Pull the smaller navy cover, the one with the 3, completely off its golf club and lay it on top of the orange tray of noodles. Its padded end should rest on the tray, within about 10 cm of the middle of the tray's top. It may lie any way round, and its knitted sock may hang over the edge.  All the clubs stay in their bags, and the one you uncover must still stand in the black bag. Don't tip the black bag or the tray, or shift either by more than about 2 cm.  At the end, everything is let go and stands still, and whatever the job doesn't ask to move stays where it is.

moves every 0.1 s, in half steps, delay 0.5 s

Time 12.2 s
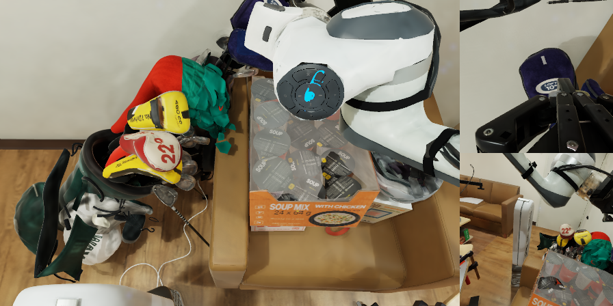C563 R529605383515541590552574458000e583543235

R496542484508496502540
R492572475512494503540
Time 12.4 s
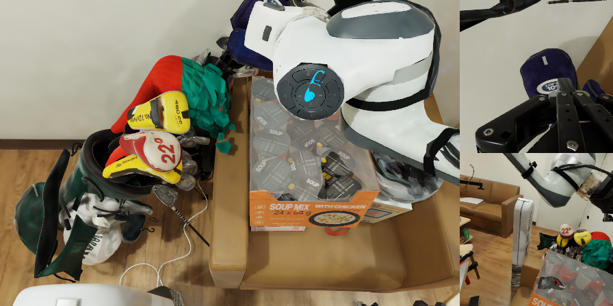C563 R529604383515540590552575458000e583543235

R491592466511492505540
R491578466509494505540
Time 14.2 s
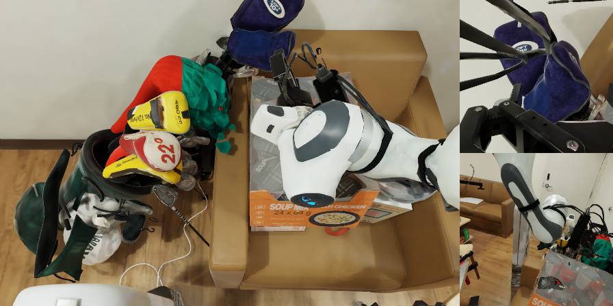C563 R526638377498517599550586486089e576550243

R499514487510498501500
R499510487506498500500
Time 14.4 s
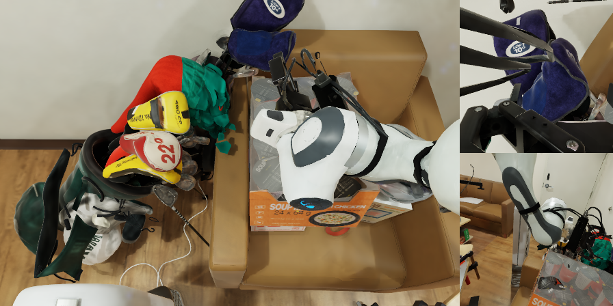C563 R526640378497515599549586488089e576551244

R499504487
R501498490
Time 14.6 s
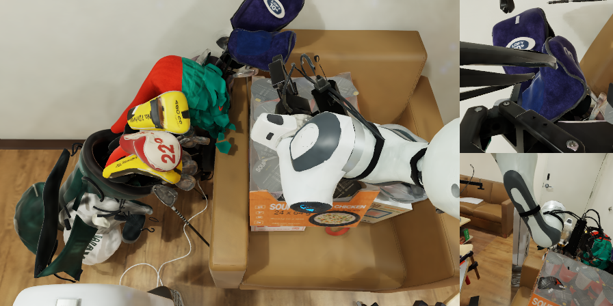C563 R526642377497513599549587490089e575552245

R501494490
R501494490
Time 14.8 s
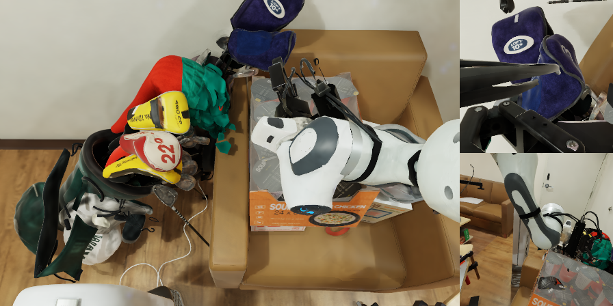C563 R526643377496511599548587492089e575552246

R501496488
R503496490
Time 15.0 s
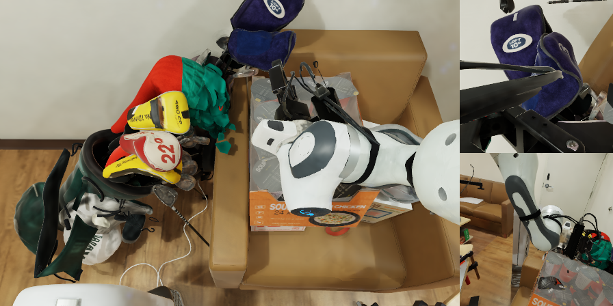C563 R526645377495511599548587493089e574553246

R504496493
R505494497
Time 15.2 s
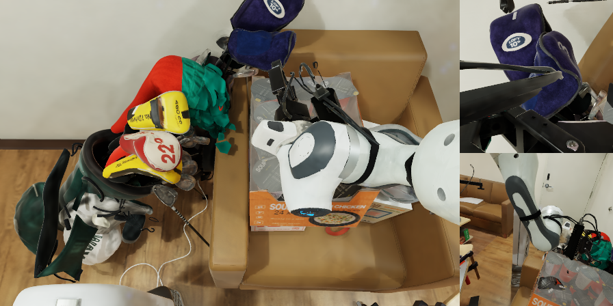C563 R525645377495510599548587493089e574553247

R505494497
R504494499
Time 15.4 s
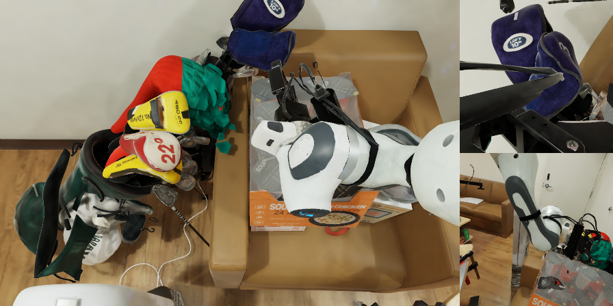C563 R525645377495510599548587494089e574553246

R502496499
hold
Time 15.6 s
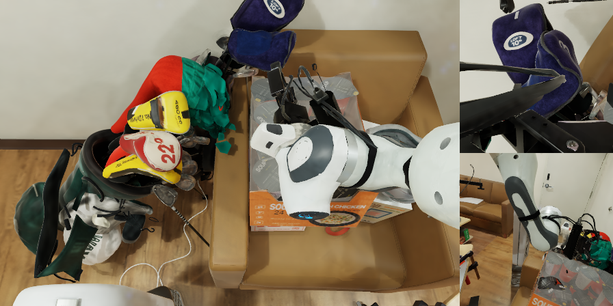C563 R525645376495509599549587495089e574553246

hold
hold
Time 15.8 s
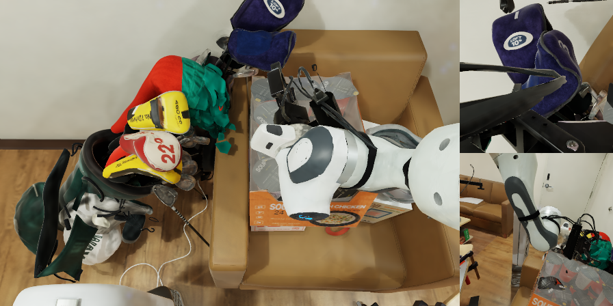C563 R525645376495509599549587495089e574553246

hold
hold
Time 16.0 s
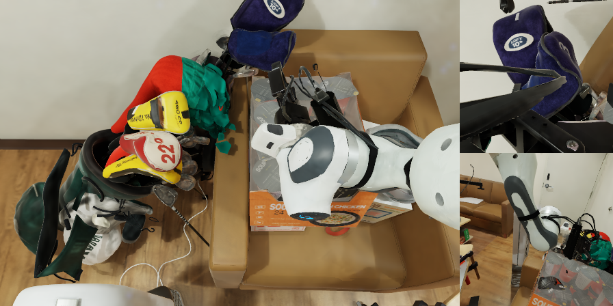C563 R526644376495509600549587495089e574553246

R502506521501500496500
R505510543502500494500
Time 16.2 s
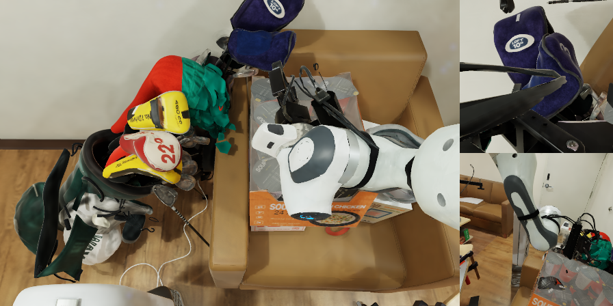C563 R526644376495509600549587495089e574553246

R502512567502500494500
R497518586502498494500
R492522576500498494500
R487528577497498495500
R488528575
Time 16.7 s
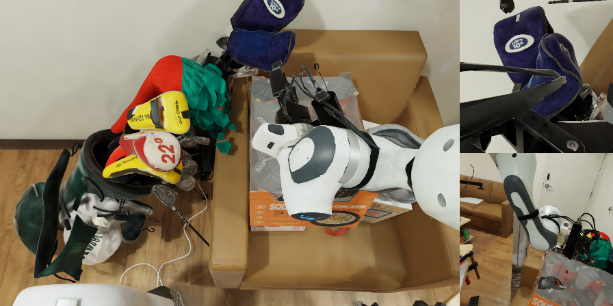C563 R526644376495508600549587495089e574553246

R487524571
R489522570
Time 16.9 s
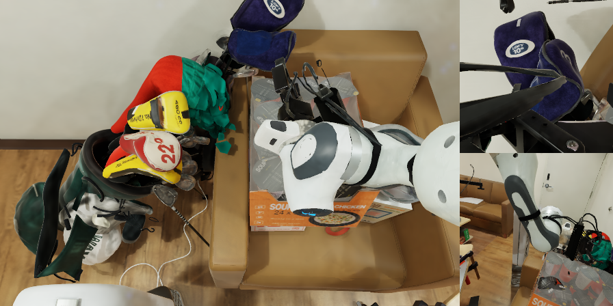C563 R528643379496507600549587496089e574553247

R491522564497498495500
R491522558497498495500
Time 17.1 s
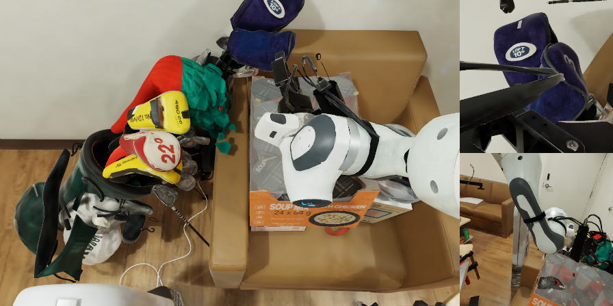C563 R528643383496506600550587497089e573555249

R490522551497498495500
R493522542497498495500
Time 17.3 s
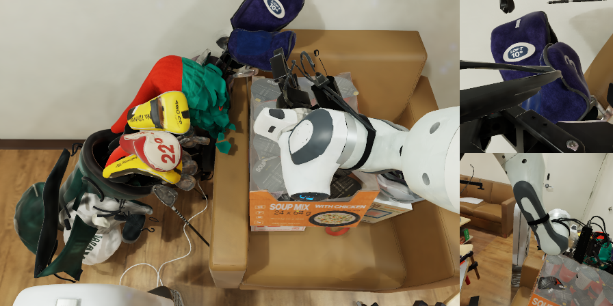C563 R527644387496507600550587496089e572557251

R493522540497498495500
R493522540497500495500e487532524
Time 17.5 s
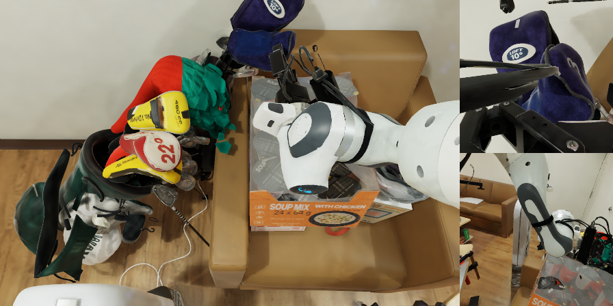C563 R527644390496507600549587496089e572559253

R495520542497500495500e487534525
R494520538497500495500
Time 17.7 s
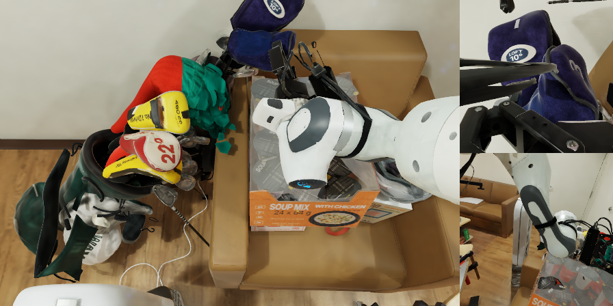C563 R527644392495507600549587497089e572560254

R490520530
R489520524
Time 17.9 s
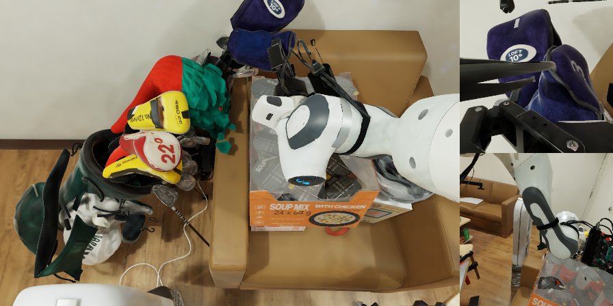C563 R526644394495506600549587497089e572562255

R488520520
R491520518
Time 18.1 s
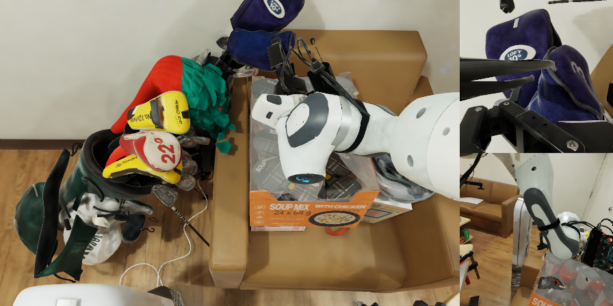C563 R527644395495506600550587497089e571562255

R491520518
R493516517
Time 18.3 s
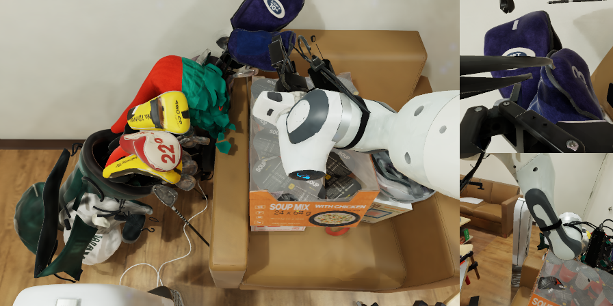C563 R527644397495506600550587497089e571563256

R496512514
R498506508
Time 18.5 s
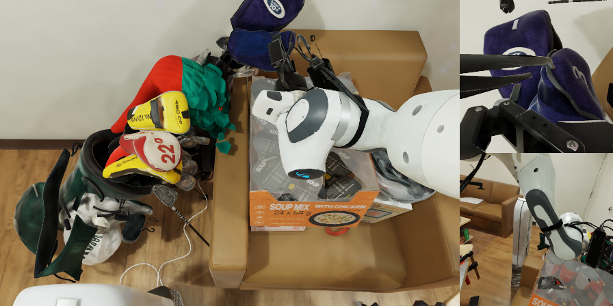C563 R527645397495506600550587497089e571564256

R501502504
hold
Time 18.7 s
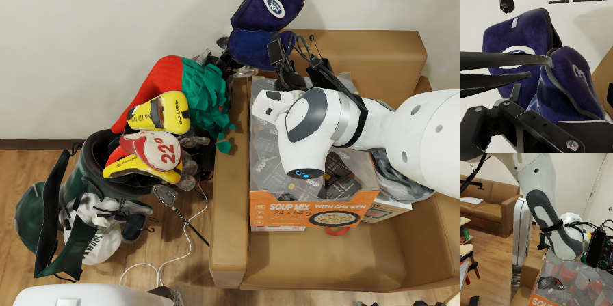C563 R526645398495507600550586496089e571564257

R503496497
R503498497
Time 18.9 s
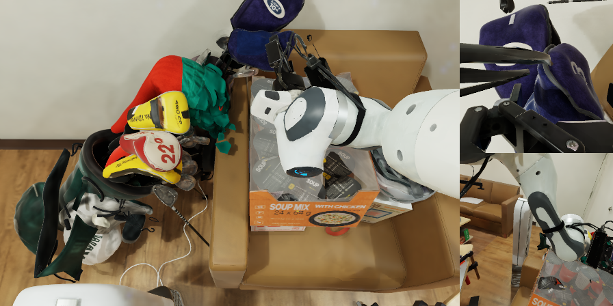C563 R526647399495507600551586496089e570565258

R503498497
R503498497
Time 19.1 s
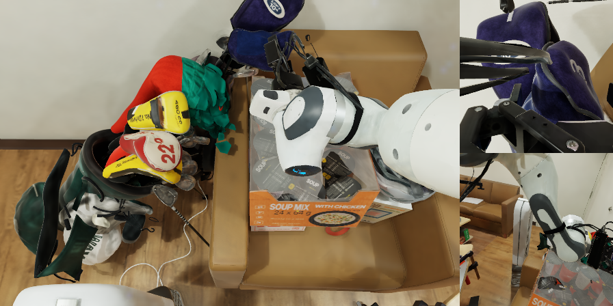C563 R525647400495508600552586496089e570566258

R503498497
R503498497
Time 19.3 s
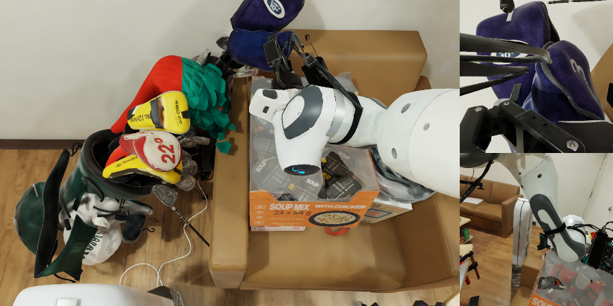C563 R525647400495508600552586496089e570567259

R503498497
R503498497
R503498497
R503498497
R503498497
R503498497
R503498497
R503498497
R503498497
R503498497500500500460
R501500496500500500460
R501500498500500500460
R499504498500500500460
R498504499500500500460
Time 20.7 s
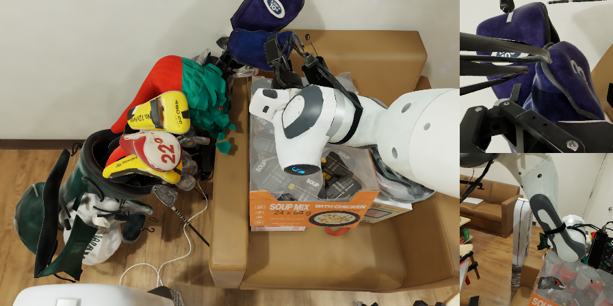C563 R525647400495508600551586496089e570567258

R498504499500500500460
R498504499500500500460
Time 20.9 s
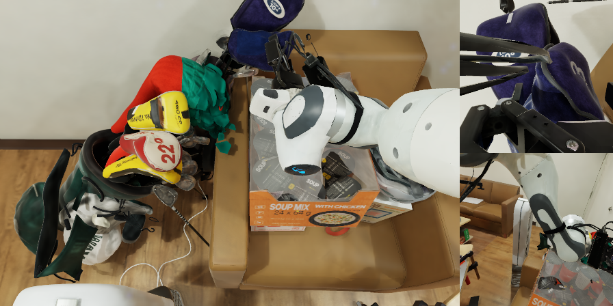C563 R526647400496508600551586496081e570566258

hold
hold
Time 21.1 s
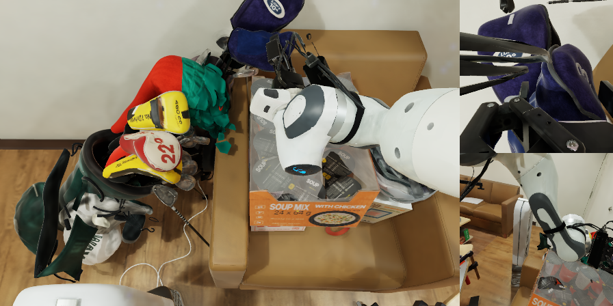C563 R526647400496508600551586496075e570566258

hold
hold
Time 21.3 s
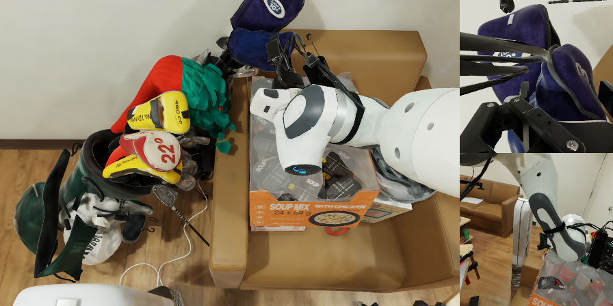C563 R526647400496508600551586496075e570566258

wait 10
R500496492490504497490
R500488485482510497490
R499478479472512495490
R501468475467514493490
R501458473465514492490
R502450471467514493490
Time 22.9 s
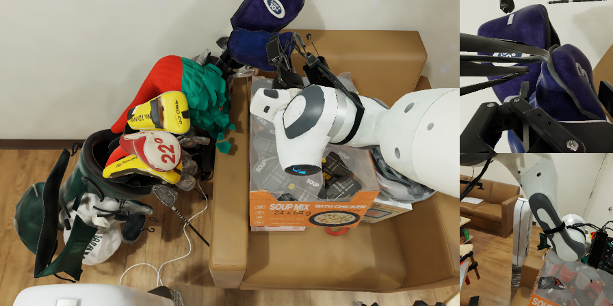C563 R526647400496508600551586495075e570566258

R504438472467514493490
R505430474466514495490
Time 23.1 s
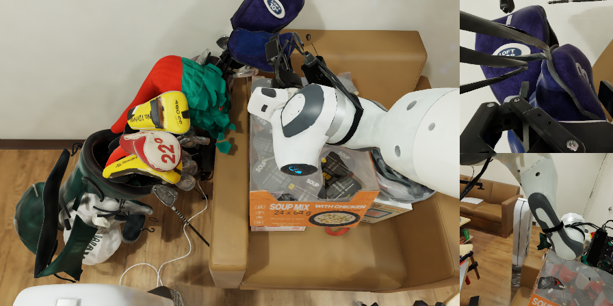C563 R526646399499511599551586491075e570565257

R509416475474510495490
R509408474480506497490
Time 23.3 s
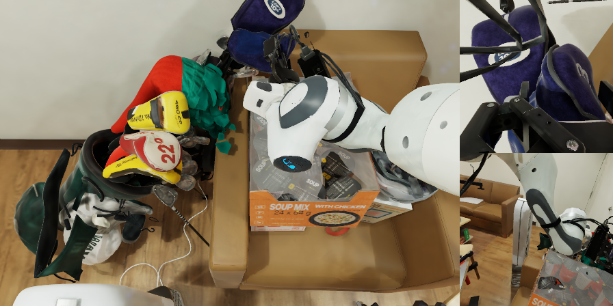C563 R525645397504519598552584481075e571563256

R517398469490502499490
R524392465
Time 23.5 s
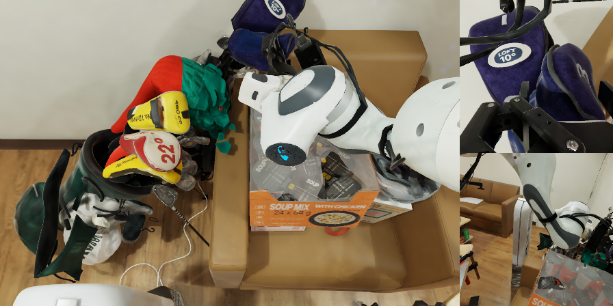C563 R525643395509528596552581472075e571561254

R529382456
R530374450
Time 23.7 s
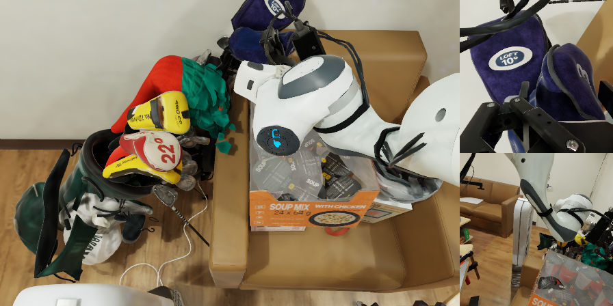C563 R525639393514536592551577462074e572558252

R533370441
R534368435
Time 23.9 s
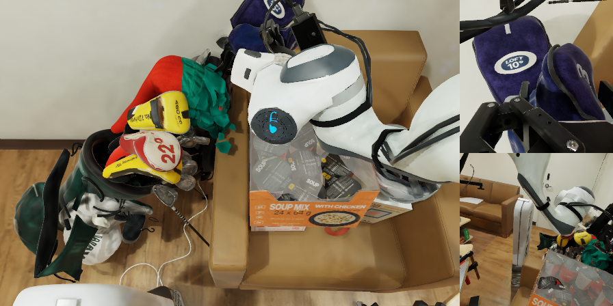C563 R525634391516540590552574457074e573556250

R540372430
R543376427
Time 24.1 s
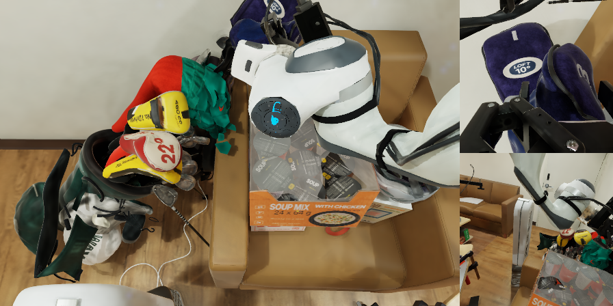C563 R526628389517542589552573456074e575553247

R538406444
R529436462
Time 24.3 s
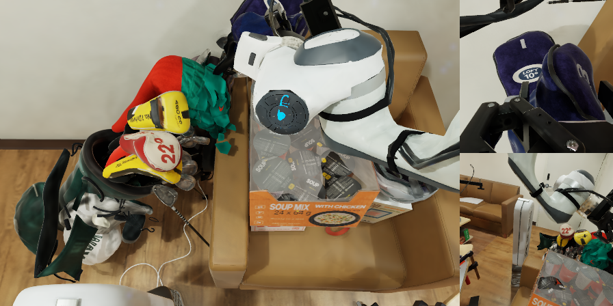C563 R527621386517542589552573456074e577549242

R522462481
R516476494
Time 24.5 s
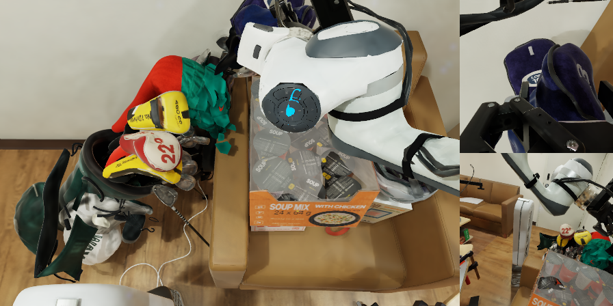C563 R528613382517542589552573456074e580545237

R513476499
R512472503
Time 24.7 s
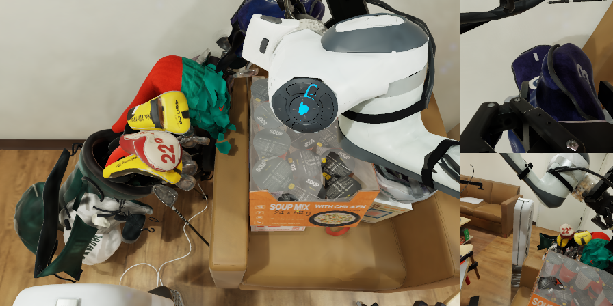C563 R530606378516542589552573456074e583542232

R510472503
R506476502
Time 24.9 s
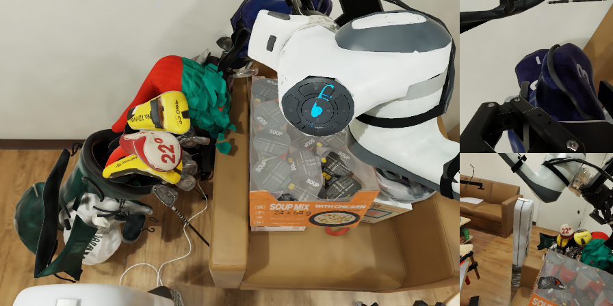C563 R531603375516542589552573456074e585540228

R502486501
hold
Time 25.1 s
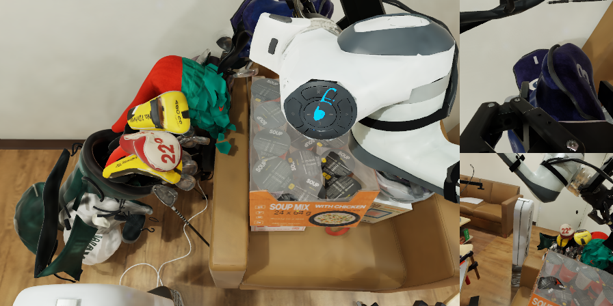C563 R532603374516542589552573456074e585540227

R498504501
R499506502
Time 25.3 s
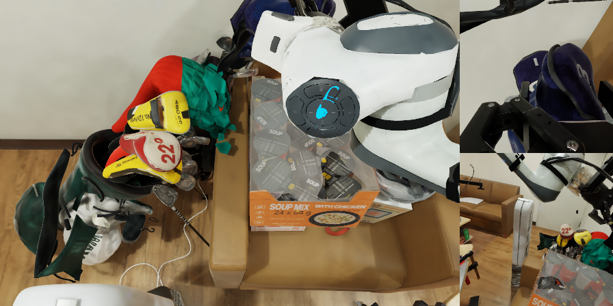C563 R533602374517542589552573456074e586540227

R499506502
R499504502
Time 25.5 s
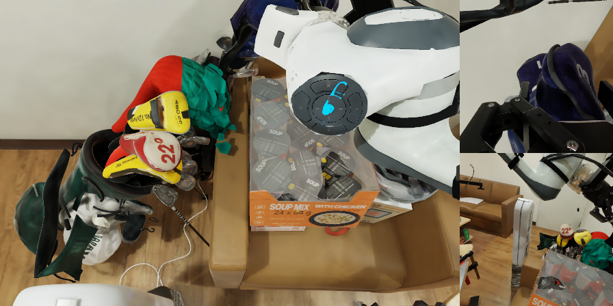C563 R533600374516541590551574457074e586539226

R499504502
R499502504
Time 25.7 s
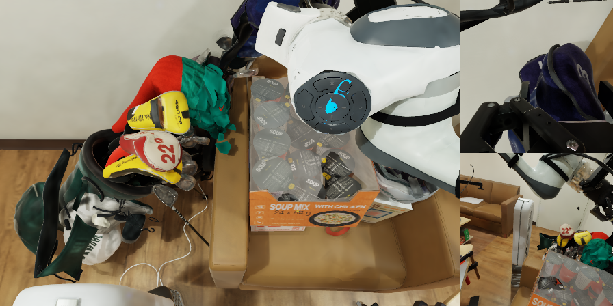C563 R533599374516541590551574457074e586539226

hold
hold
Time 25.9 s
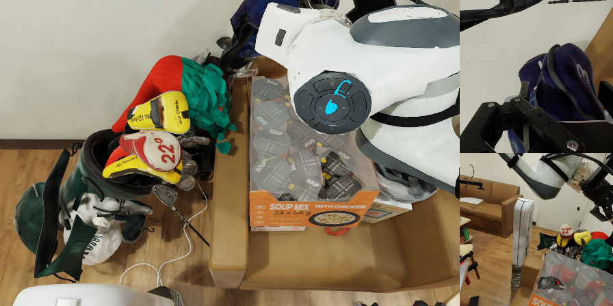C563 R533599374516541590551574457074e586539226

hold
R497502503
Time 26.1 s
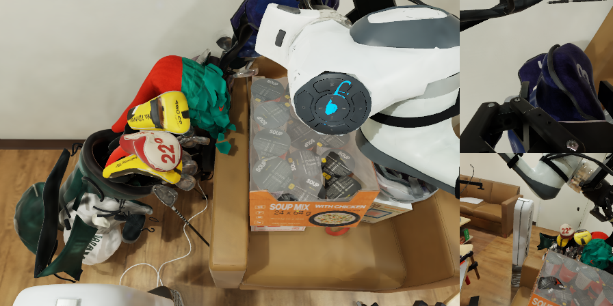C563 R533600374516542590551574457074e586539226

R497502503
R497502503
R498500501
R498498501
R498496501
R498496501
R498512485498500499490
R501526467
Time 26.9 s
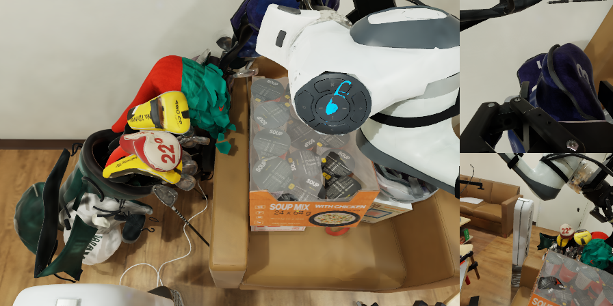C563 R533600374516542589551574456074e586539226

R501550451494500498490
R505570435492502498490
R509566436494502498490
R514570442494504498490
R518570449497504497490
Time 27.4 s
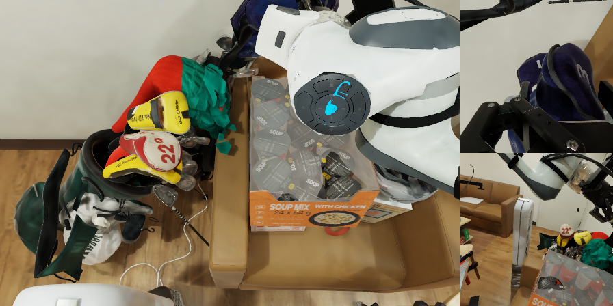C563 R533600374516542589551574456074e586539226

R520570456497504497490
R531574461497504497490
